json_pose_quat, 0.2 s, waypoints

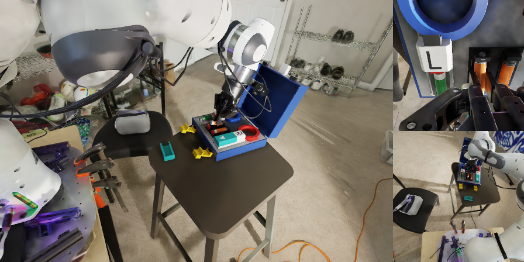R 606 -35 5, -35 4 -94, -15 -99 2, 13. Camera 223 -494 441, 41 65 -64, 86 -52 3
{"arm": {"position": [0.606, -0.035, 0.005], "rotation": [0.006, -0.981, 0.075, 0.177], "gripper": 0.013}}

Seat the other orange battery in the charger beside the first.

{"arm": {"position": [0.604, -0.036, 0.003], "rotation": [0.004, -0.992, 0.073, 0.100], "gripper": 0.000}}
